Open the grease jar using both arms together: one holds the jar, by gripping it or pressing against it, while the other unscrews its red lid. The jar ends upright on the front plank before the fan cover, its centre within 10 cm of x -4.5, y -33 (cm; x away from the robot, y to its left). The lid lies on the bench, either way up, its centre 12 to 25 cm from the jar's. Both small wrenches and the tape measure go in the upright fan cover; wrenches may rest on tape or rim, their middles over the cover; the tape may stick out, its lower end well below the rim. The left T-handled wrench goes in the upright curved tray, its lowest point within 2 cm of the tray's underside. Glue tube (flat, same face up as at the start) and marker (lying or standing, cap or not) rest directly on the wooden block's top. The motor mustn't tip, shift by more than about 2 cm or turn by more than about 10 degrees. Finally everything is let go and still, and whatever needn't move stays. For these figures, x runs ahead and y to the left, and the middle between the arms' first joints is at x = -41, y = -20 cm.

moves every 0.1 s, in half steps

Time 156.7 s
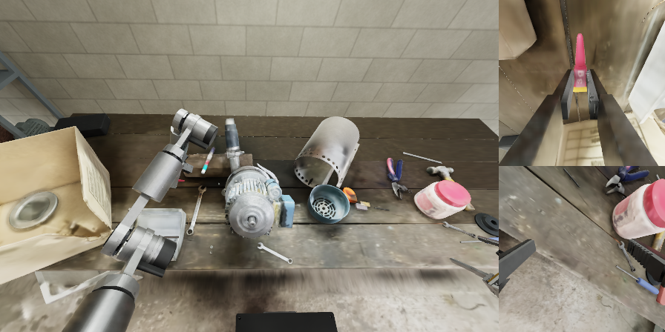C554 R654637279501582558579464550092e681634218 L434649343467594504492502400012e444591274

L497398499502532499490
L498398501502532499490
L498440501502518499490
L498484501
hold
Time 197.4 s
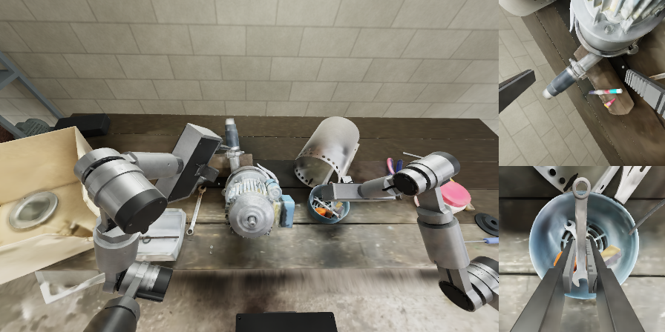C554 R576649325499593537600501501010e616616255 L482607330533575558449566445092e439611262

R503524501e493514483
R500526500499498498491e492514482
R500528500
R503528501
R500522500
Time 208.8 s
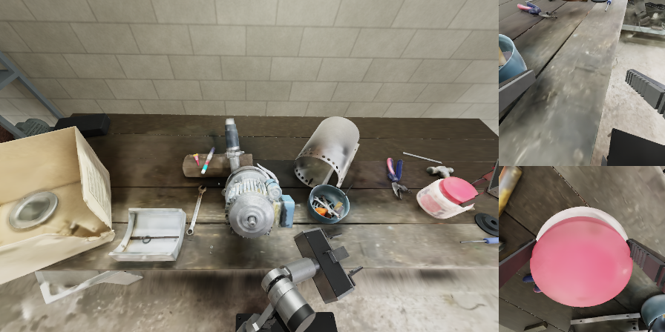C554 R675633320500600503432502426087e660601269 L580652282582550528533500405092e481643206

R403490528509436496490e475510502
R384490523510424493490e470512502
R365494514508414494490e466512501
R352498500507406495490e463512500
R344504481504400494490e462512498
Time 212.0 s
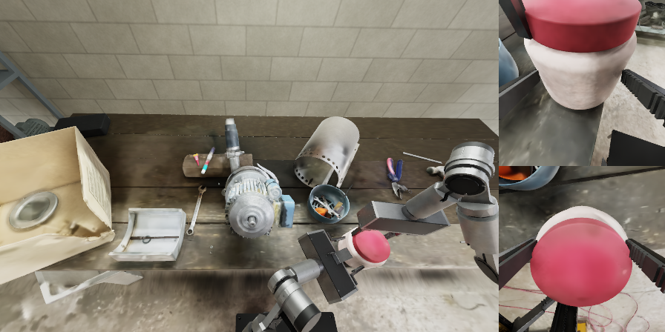C554 R594646291500600500600500492086e640612265 L584655282582550528532500405083e483642205

R494500500499464498490 Le510498493
R494500500499462498490 Le510498493
R494500500500464500490
R494500500500464500490e492504497
R493500499500464500490e489506494
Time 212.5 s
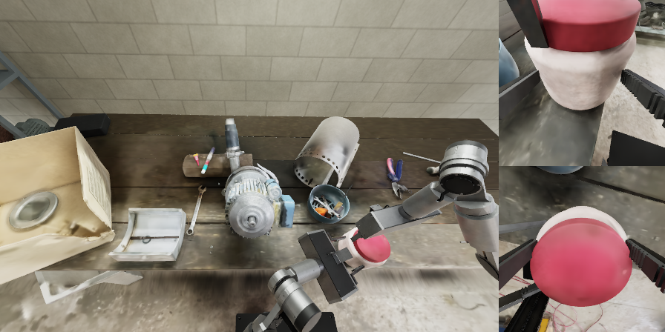C554 R592646291501600500596500527086e640610266 L584655282582549528532501405082e483642205

R492500497500464500490
R495500498500464500490
R495500498500464500490
R496500495500462500490
R496500495500462500490e491506495
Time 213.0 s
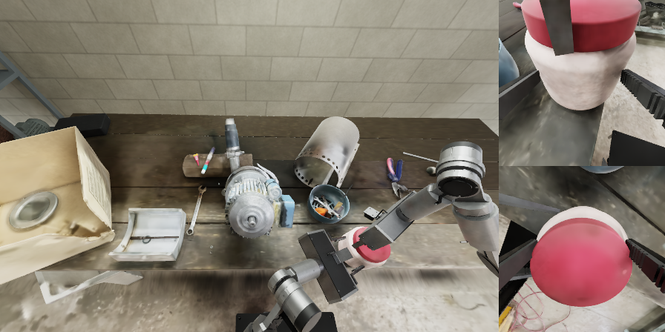C554 R590646290500600500581500558086e640609267 L584655282582549528532501405082e484642205

R496500495500464500490e487508495
R494500496500466500490
R496500495500464500490
R496500495500462500490
R496500495500464500490
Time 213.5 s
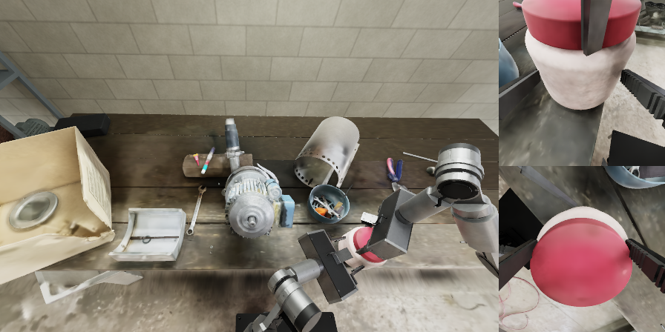C554 R589646288500600500557500582086e639609267 L584655282582550528532501405082e484642205

R496500495500464500490e490506496
R498500494500464500490e486508493 Le508498494
R497500493500464500490 Le510498493
R498500494499464498490
R498500494500464500490
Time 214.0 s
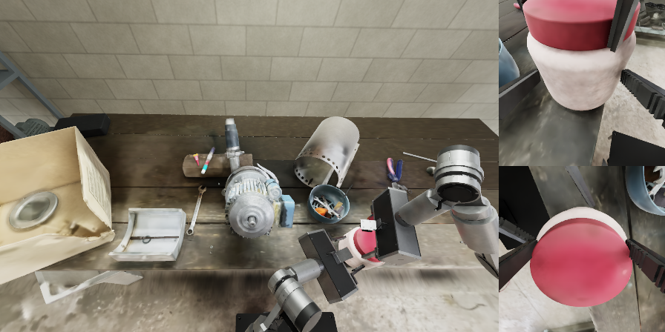C554 R588646287500600500525500597086e638609267 L584655282582549529532501405082e485642204

R499494498500478500490
R500488500e482506494
R500486500e477508492
R499488498
R500490500
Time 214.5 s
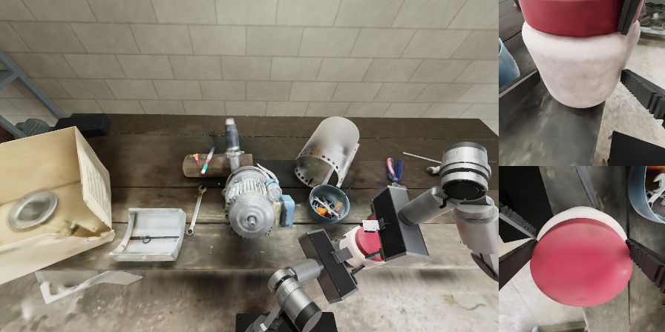C554 R588643287500600499519501598085e636610267 L584655282582549529532501405082e485642204

R500492500
R500492500
R501492502
R501492502e485504495
R500492500e484506494
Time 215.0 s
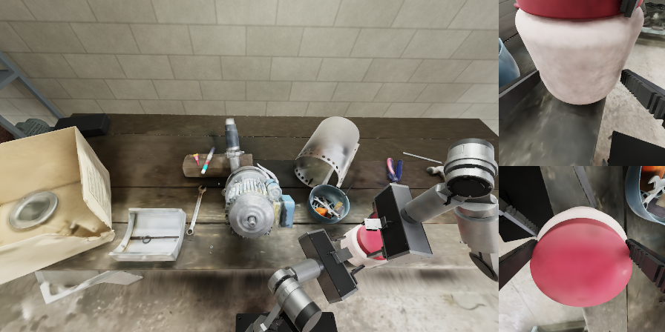C554 R588641287500600500519500598085e635609267 L584655282582549529532501405082e485642204

R499494498
R500494500
R500494500
R500494500
R500496500
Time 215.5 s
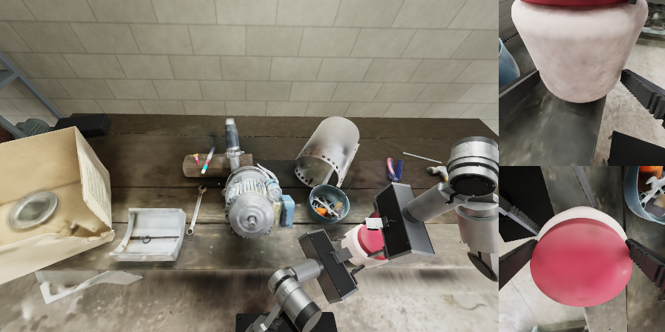C554 R588640287500600500519500598085e634609267 L584655282582549529532501405082e485642204

R501496502
R500496500e489504494
R500494500e486506493
R500494500
R500496500
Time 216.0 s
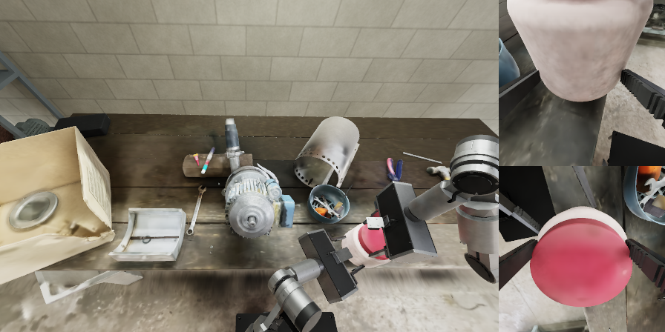C554 R588639287500600499519501598085e632609266 L584655282582549529532501405082e485642204

R500496500
R500494500
hold
hold
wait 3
R524496520502514510490e527510497
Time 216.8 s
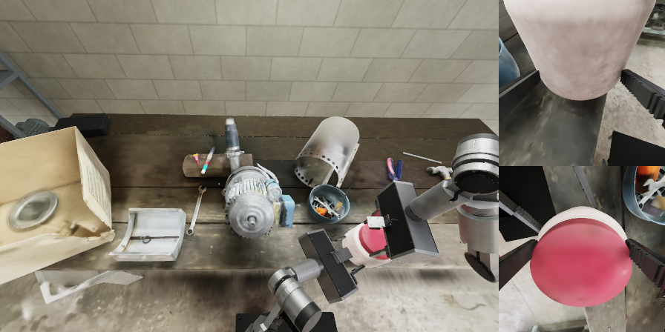C554 R589638287499600500521501598085e634609266 L584655282582549529533501405082e485642204

R584486564509546527490e585526490
R642478594517568536490e628536479
R636480575518558527490e609528476
R568490532508528509490e550512485
R516498506
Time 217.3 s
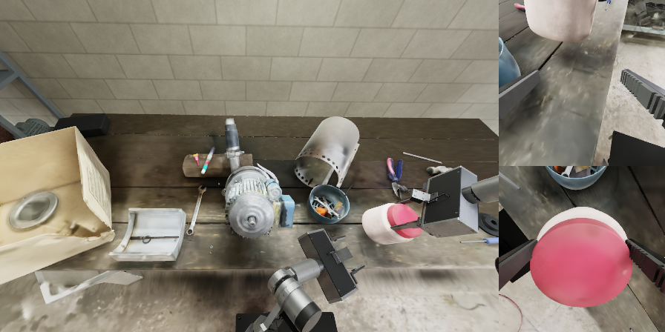C554 R612634302482597514557499582085e653614263 L584655282582549529533501405082e485642204

hold
hold
hold
R510516509497504497490e512502497
R539560525490518491490e542504491
R580610540480536484490e573504482
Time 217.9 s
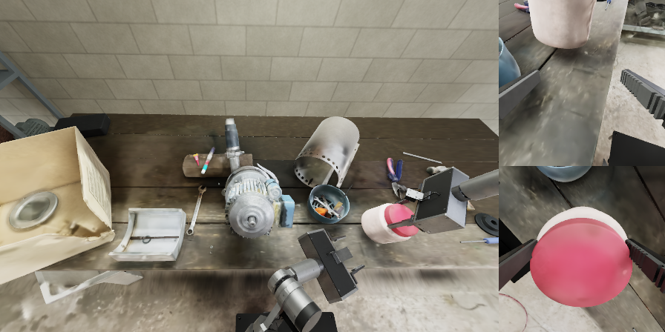C554 R617642306486598511564500577085e657614262 L584655282582549529533501405082e485642204

R617638540477548482490e588502476
R630630525479548481490e582498474
R500500500500500500480
R500500500500500500492
R515528515497512499500
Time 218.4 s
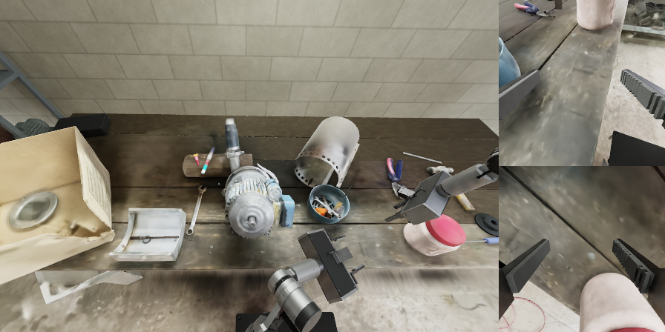C554 R627655311493600505576502565062e667613261 L584655282582549529533501405082e485642204

R528532499494510496500
hold
Re490506498
Re491506499
hold
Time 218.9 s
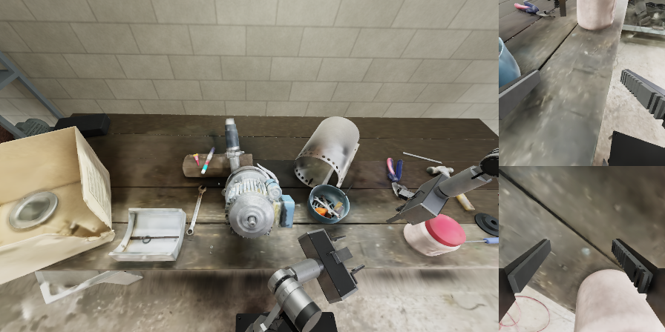C554 R629657311494600504578502563061e667614260 L584655282582549529533501405082e485642204

hold
hold
hold
R502488499500500500510 L500498500498500501507
R504476498500500500510 L498498501500500500507
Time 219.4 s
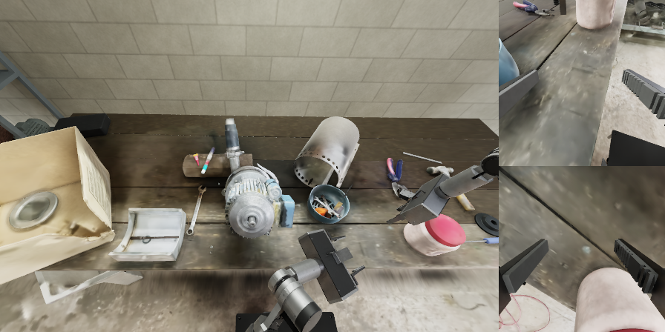C554 R629655311494600504577502563068e667614260 L584655282582550528532500405087e485642204

R504472500500500500505 L496498502
R506472500 L496496500
R506476500e484500504 L497496499
R508478499500500500522e484502503 L498498501
R509478496500500500521 L496498500
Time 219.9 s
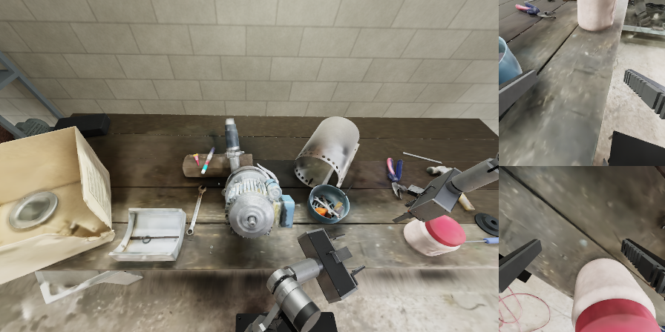C554 R631649311494600504578502563086e666612262 L583654282582549529533501405089e485642204

R512476497500500500512 L496496500
R512474497 L496498500
R514474496 L496498500
R514474498 L496496500
R514474498e492496506 L496496500
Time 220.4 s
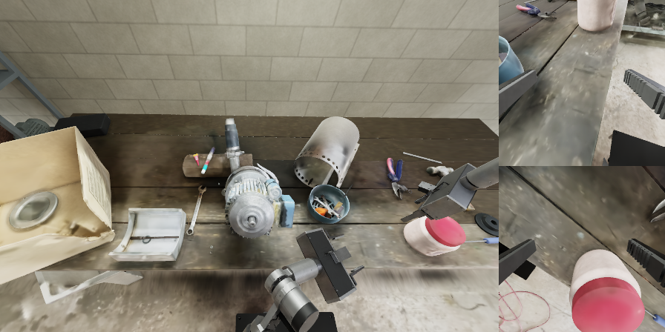C554 R634642310494600504578502563092e667609263 L582653282582549529533501405089e484642204

R508482499e486500504
R511490495499510498500 L496496500
R521490493497520497500 L494494500497498499500
R526490494497522497500 L492494501
R520492496499516498500 L494496500
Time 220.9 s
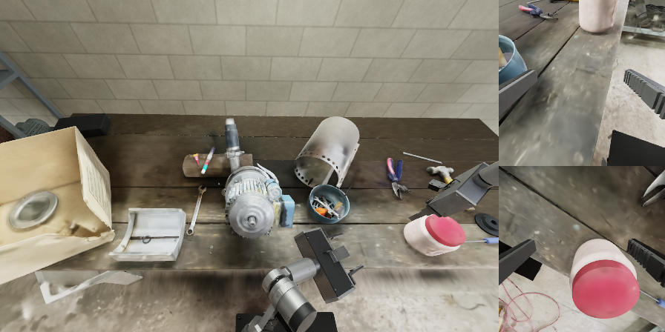C554 R638639309496600503584502554092e666609264 L581652282582549529533500406089e484642204

R520496496499512498500 L496498500
R521498493497514499500
R521500493497514499500
R520500496499512498500
R517500495499510498500
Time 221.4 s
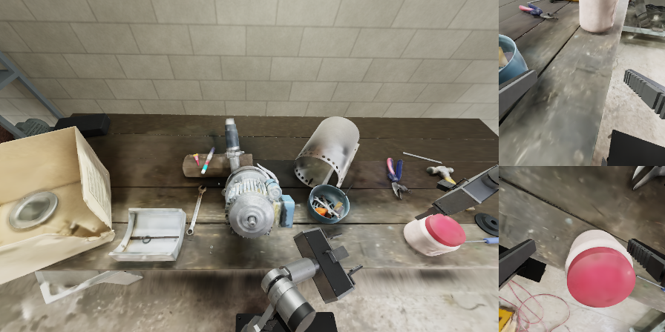C554 R643638307498600502590501543092e668608263 L580652282582549529533500406089e484642204

R516500496498510501500
R510500498498506501500
R510500498500504500500
R512500497499506498500e495506498
R511502495499508498500e495506498
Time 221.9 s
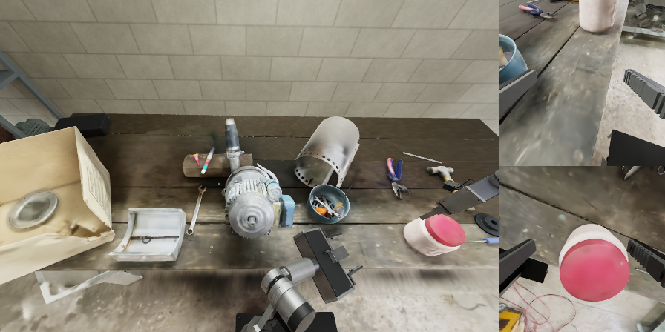C554 R647638307499600501593501537092e669609262 L580652282582549529533500406089e484642204

R507502497500506500500
R507502497500504500500
R507500497498504501500
R508500499498506501500
R508500499
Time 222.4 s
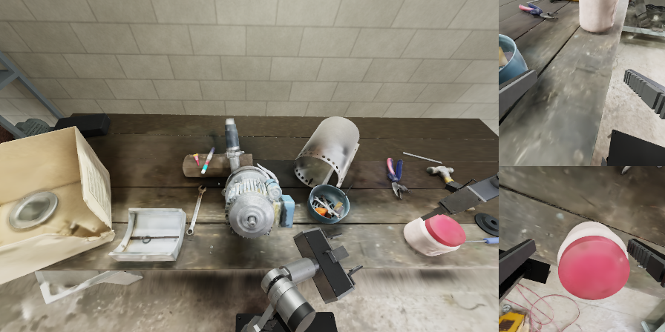C554 R648638306499600501594501534092e670609262 L580652282582549529533500406089e484642204

R506502498499504498500
R506502498
R506500498
R504500498500502500500
R504500498
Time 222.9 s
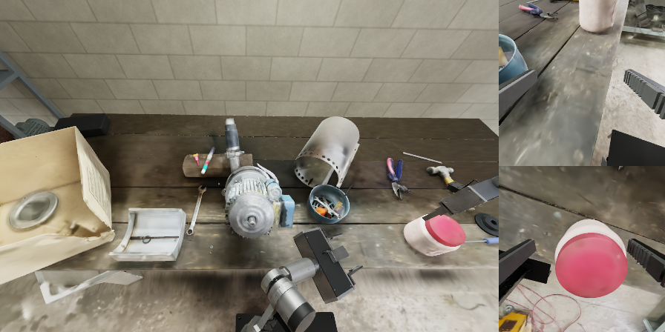C554 R650639306499600500595501531092e670609262 L580652282582549529533500406089e484642204

R504500498500504500500
R506500500
R506502500500504500500
R506502498
R504500498
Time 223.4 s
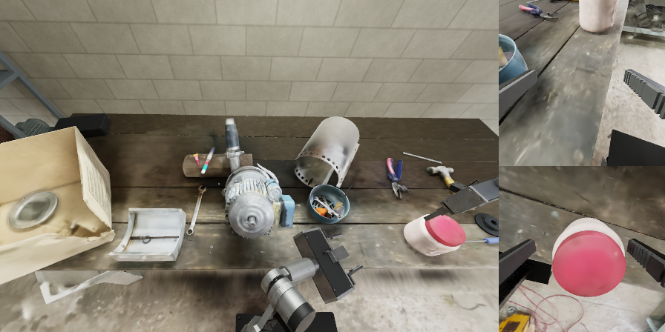C554 R651639305499600500596501529092e671610261 L580652282582549529533500406089e484642204

R504500498497502499500
hold
hold
hold
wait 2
R506510493
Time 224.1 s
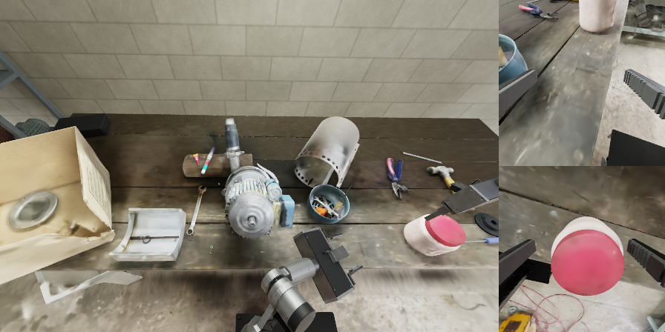C554 R652639305500600500596500528092e671610261 L580652282582549529533500406089e484642204

R510520487500502500500
R510524487
R510524487
R509524485
R509524485
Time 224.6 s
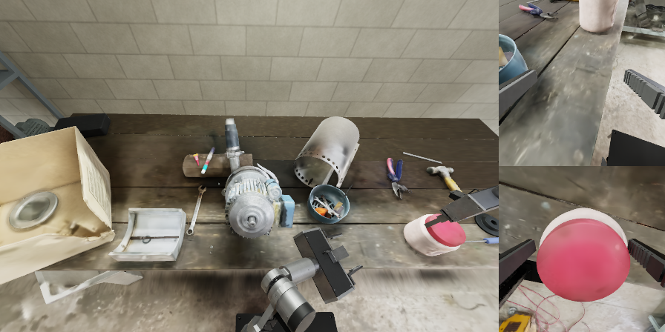C554 R654645301500600499596500527092e673614256 L580652282582549529533500406089e484642204

R508520488
R506510493501500502468
R501502497501500502468
R500500500500500500470
R500500500500500500470
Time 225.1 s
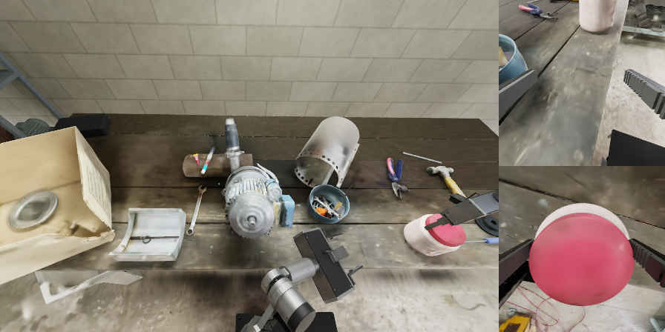C554 R655647300499600500596501527091e674615255 L580652282582549529533500406089e484642204

R500500500500500500470
R496476500
R490452498
R461440495500490500490
R433438491500480500490
R455464495502486499490
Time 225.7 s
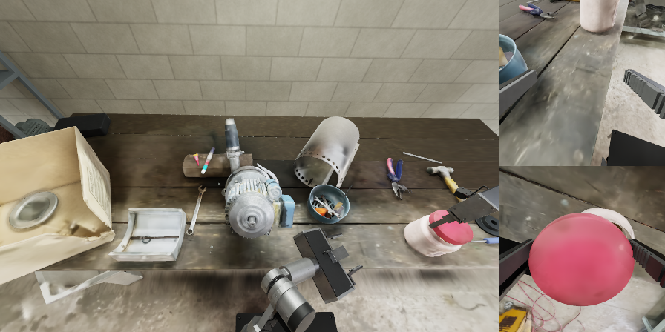C554 R647635299499600500594501534091e669610261 L580652282582549529533500406089e484642204

R487490501
hold
hold
R477506501e484502504
R412518502498500501490e445508513
R338526497e396510520
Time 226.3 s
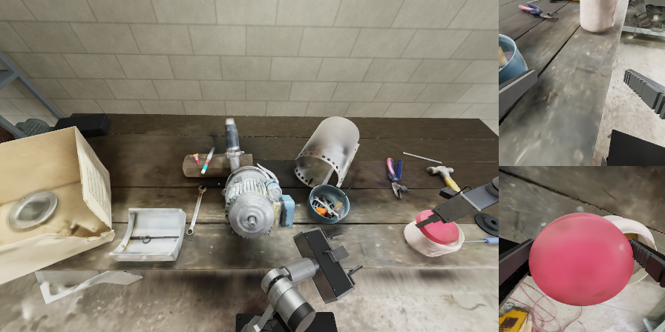C554 R634637299499600500594501533091e660611263 L580652282582549529533500406089e484642204

R294528481498498501490e364508516
R286524462e357504506
R317516453e377500496
R382506463502496499490e419498493
R452502483e468498496
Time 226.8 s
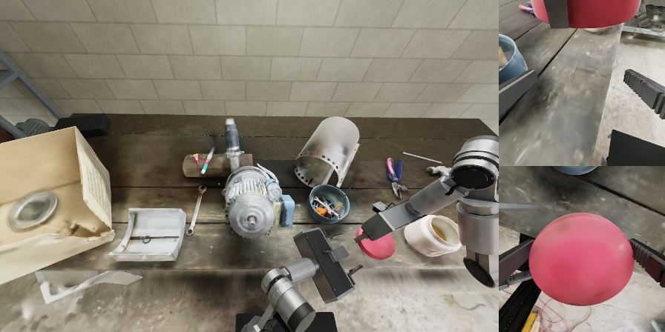C554 R591641290500600499593501536091e633612264 L580652282582549529533500406089e484642204

R490500498
hold
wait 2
R512500502
R524498505
R528496505
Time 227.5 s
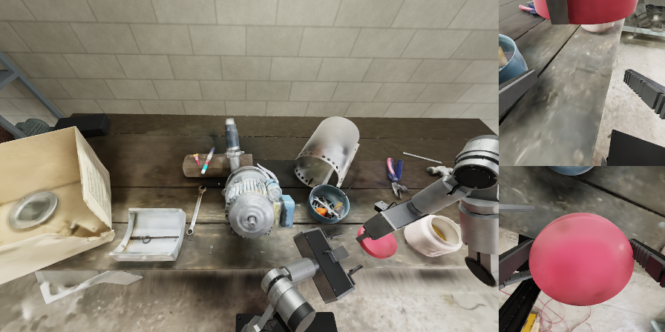C554 R594641291500600500594500535091e634611265 L580652282582549529533500406089e484642204

R528496505500502500490
R526498504
R526498504
R526498504
R528498504500502500490
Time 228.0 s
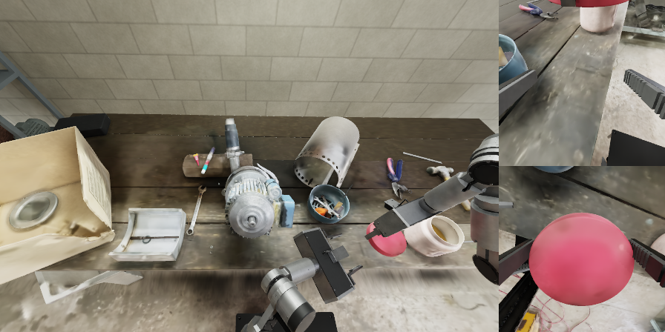C554 R601640292500600500594500534091e639612265 L580652282582549529533500406089e484642204

R528498505
R528498505
R528498504
R529498503500502500490
R526498504
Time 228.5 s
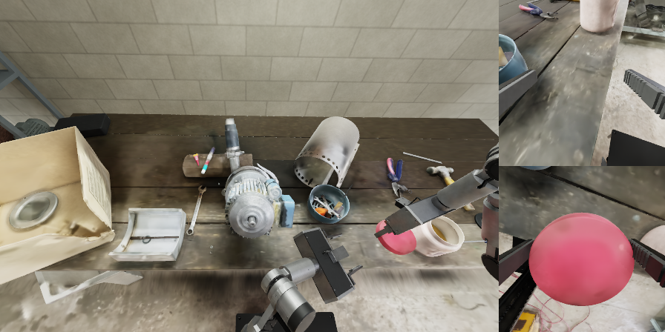C554 R608640294500600500594500533091e645612265 L580652282582549529533500406089e484642204

R526498504
R528498504
R528500505
R528500505500502500490
R529498503
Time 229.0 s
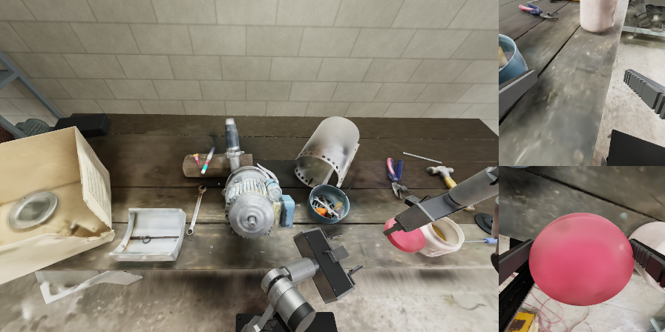C554 R615639295500600500595500532091e650612265 L580652282582549529533500406089e484642204

R529498503
R528500505
R526500504500502500490
R525500502
R528500504
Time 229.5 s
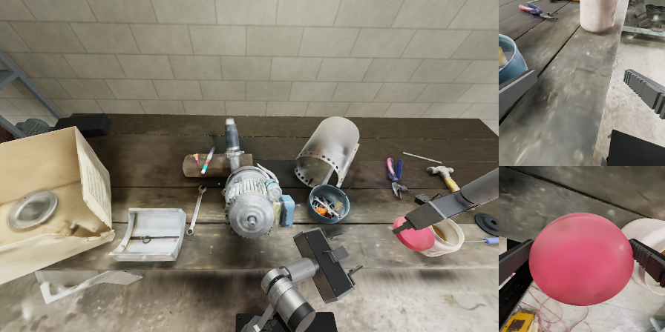C554 R622639296500600500595500531091e655612264 L580652282582549529533500406089e484642204

R528500505
R528498505500502500490
R528500504
R529500503
R529500503
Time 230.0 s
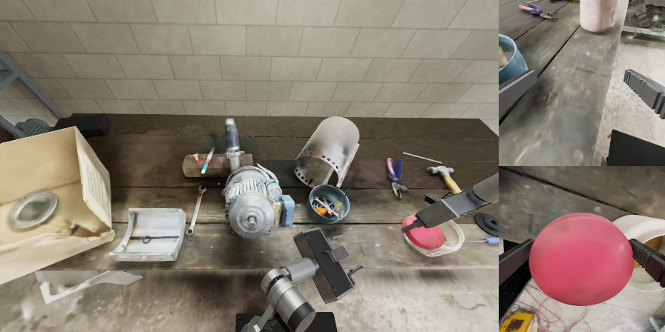C554 R630639297500600500595500530091e661612263 L580652282582549529533500406089e484642204

R526500504
R526500504500502500490
R528500504
R528500504
R528500504
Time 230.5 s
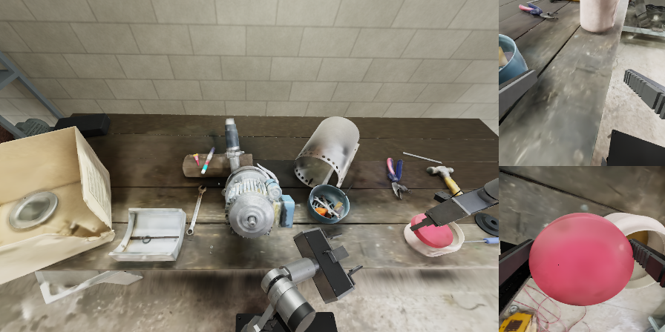C554 R637639298500600500595500530091e666611262 L580652282582549529533500406089e484642204

R528500504500502500490
R529500503
R528500504
R526500504
R523500503
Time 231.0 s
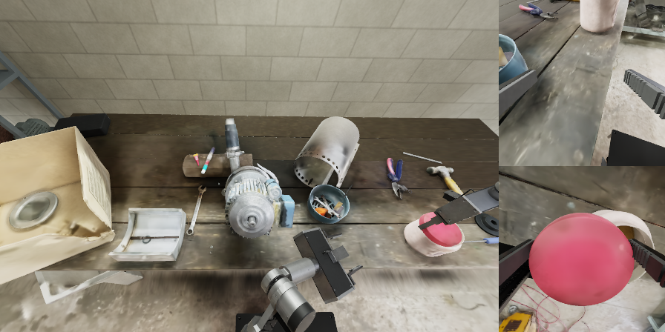C554 R644639299500600500596500529091e671611261 L580652282582549529533500406089e484642204

R521500504500502500490
R520500502
R518500501e522492495
R516500502
R514500503
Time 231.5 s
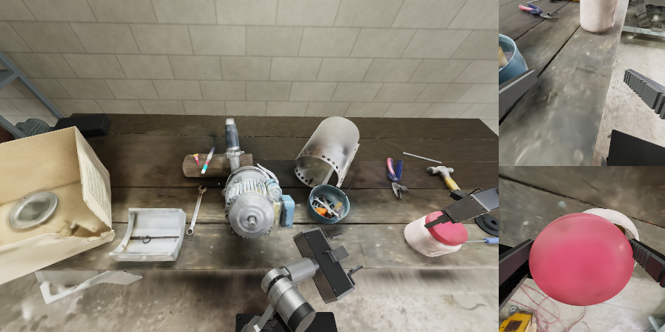C554 R648639299499600500596501528091e675609259 L580652282582549529533500406089e484642204

R512500502
R512500502
R512500502
R510500502
R509500501
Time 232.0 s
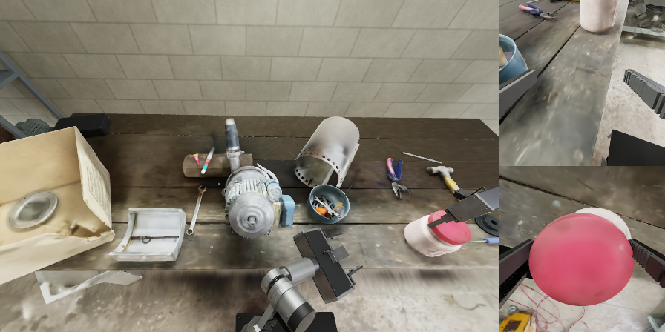C554 R651639300500600500596500528091e677609259 L580652282582549529533500406089e484642204

R507500501
R507500501
R507500501500502500490
R504500500
R504500500
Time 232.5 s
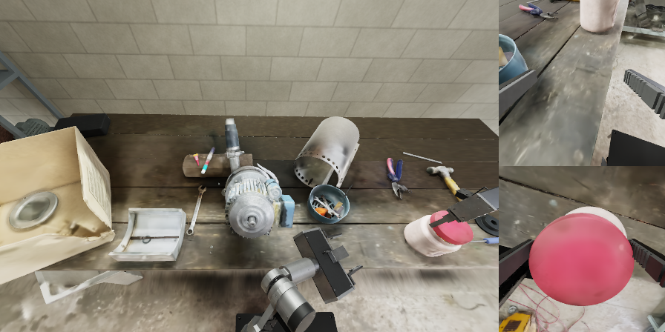C554 R653639300500600500596500527091e678609258 L580652282582549529533500406089e484642204

R504500500
R504500500
R504500500
R505500502
R505500502
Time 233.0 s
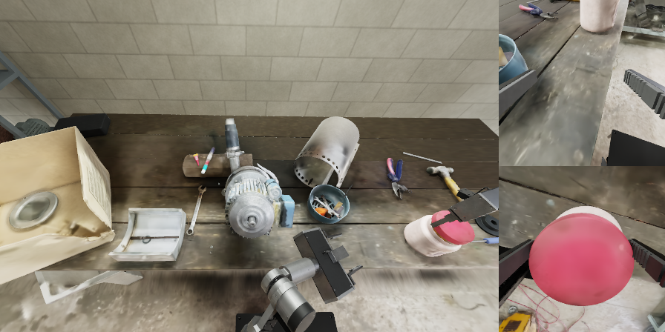C554 R654639300500600500596500527091e679609258 L580652282582549529533500406089e484642204

R504500500
R504498500
R504500500
R504500500
hold
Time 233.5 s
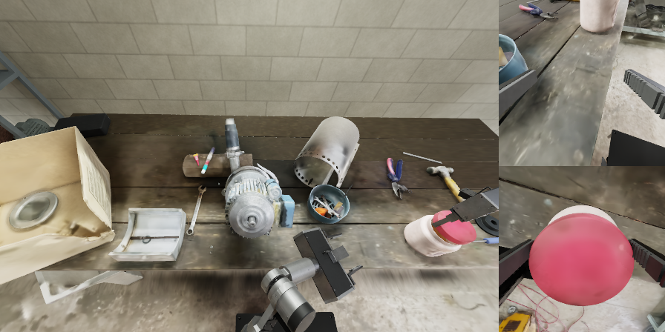C554 R655639300500600500596500527091e680608258 L580652282582549529533500406089e484642204

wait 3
R500502500
R500504500
R500504500
R499506498
R500506500
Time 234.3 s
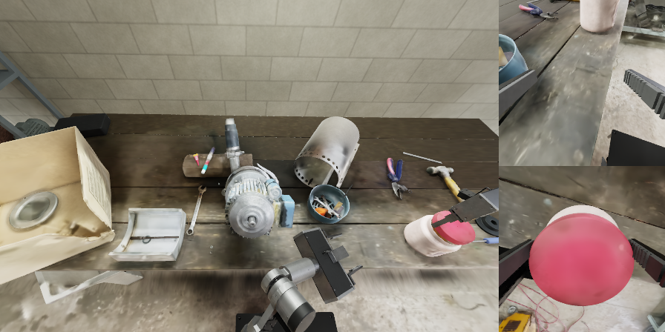C554 R655640300500600500596500527090e680609257 L580652282582549529533500406089e484642204

R502506499
R501504497
R499504498
R500506500
R500506500
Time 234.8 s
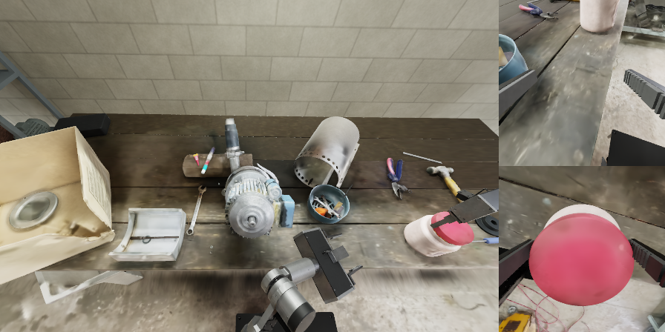C554 R655641300500600500596500527090e680610257 L580652282582549529533500406089e484642204

R500504500
R500504500
R500506500
R500506500
hold
